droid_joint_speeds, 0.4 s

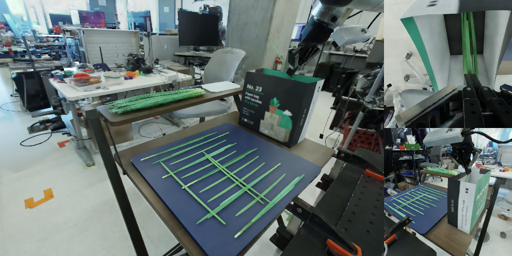R joints -10 17 -11 -129 13 171 -26, 595 -240 247, 37 -15 -92, 12 99 -11, 5. Camera 290 437 361, 68 -57 -46, -62 -78 4

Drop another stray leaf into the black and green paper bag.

[0.05, 0.00, -0.05, 0.00, -0.01, -0.01, 0.01, 1.00]
